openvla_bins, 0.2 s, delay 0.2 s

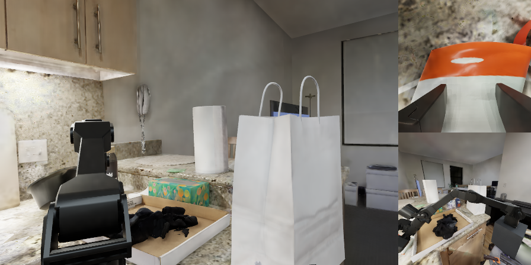R -378 258 909, -31 70 64, 89 -3 46, 35. Camera 326, -2 -100 -3

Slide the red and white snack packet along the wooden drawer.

122 129 123 129 126 129 107
